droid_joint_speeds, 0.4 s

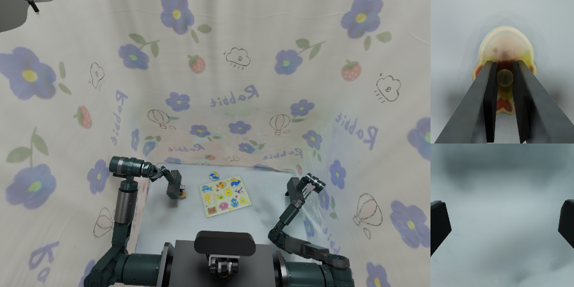R joints -68 105 121 -115 -27 127 48, 422 -405 77, -4 5 -100, -100 0 4, 80. L joints -43 99 98 -108 -43 -33 -54, 458 269 51, 0 -17 -99, -100 -1 0, 11. Camera -71 21 1251, 62 3 -79, 5 -100 0

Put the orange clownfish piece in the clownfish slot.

[0.00, 0.00, 0.00, 0.00, 0.00, 0.00, 0.00, 0.00, 0.05, 0.54, -0.16, 0.50, 0.08, -0.28, -1.03, 1.00]
